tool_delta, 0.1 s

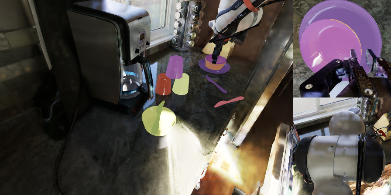R 397 359 831, 13 97 21, -50 25 -83, 24. Camera 430, 1 61 79, 100 -2 0

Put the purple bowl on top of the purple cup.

R498502503499499500501
